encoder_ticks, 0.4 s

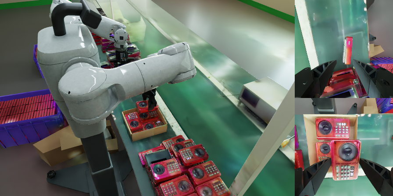R joints 3 -95 -35 -85 11 -6 53, 300 110 117, -10 6 -99, 2 100 5, 72. L joints 1 6 26 -105 4 2 -64, 254 447 128, -3 -4 -100, -99 13 3, 56. Camera -1 -632 878, 28 69 -67, 93 -37 0
2082,971,1645,1083,2174,1978,2648,72,2064,2116,2343,849,2088,2071,1318,56

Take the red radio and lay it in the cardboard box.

2081,971,1645,1083,2174,1978,2648,31,2095,2111,2387,856,2149,2055,1407,58
